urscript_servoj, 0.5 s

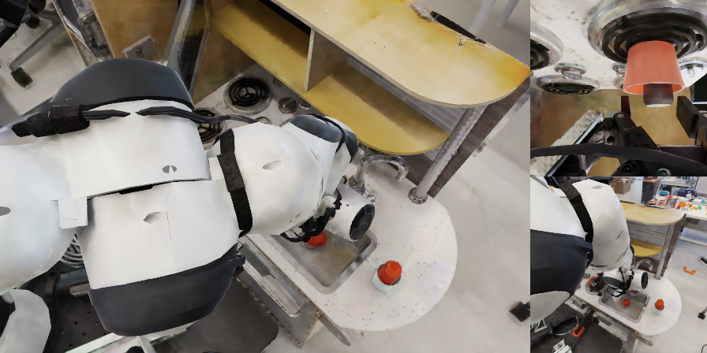R joints -39 64 25 -100 42 129 -146, 559 40 79, 3 84 -54, -100 3 1, 48. Camera 242 -355 897, 33 38 -87, 76 -65 0
servoj([-0.6778, 1.1167, 0.4327, -1.7538, 0.7263, 2.2435, -2.5422])
rq_move(116)

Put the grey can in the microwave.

servoj([-0.6778, 1.1070, 0.4414, -1.7893, 0.7286, 2.2943, -2.5461])
rq_move(127)
